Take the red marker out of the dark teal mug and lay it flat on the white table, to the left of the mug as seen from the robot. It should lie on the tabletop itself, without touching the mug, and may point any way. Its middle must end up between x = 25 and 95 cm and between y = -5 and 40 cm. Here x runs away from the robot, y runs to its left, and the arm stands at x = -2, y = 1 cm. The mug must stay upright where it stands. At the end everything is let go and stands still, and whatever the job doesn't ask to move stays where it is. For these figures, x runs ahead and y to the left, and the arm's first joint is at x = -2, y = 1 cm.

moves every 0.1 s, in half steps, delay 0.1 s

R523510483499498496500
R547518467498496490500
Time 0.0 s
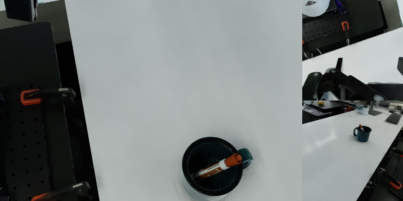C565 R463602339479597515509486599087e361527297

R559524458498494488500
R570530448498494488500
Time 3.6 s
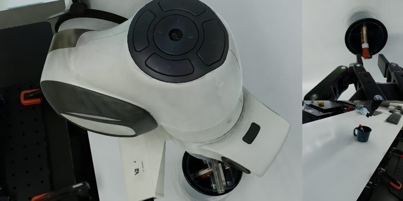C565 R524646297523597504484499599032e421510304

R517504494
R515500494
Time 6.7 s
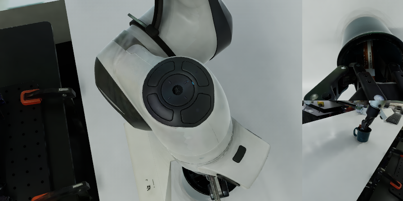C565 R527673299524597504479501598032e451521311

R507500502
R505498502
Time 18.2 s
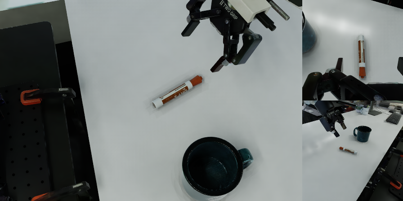C565 R520662349451581468446501584087e462536338

hold
hold
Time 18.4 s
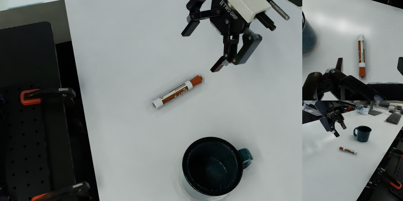C565 R520662349451581468446501584087e462536338

hold
hold
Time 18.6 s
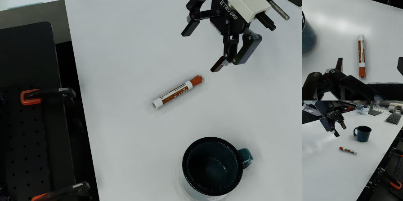C565 R520662349451581468446501584087e462536338

hold
hold
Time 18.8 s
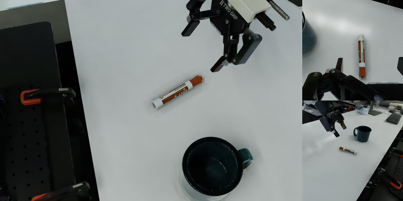C565 R520662349451581468446501584087e462536338

hold
hold
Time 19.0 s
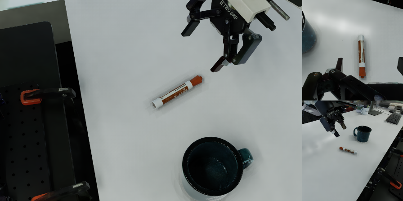C565 R520662349451581468446501584087e462536338

done
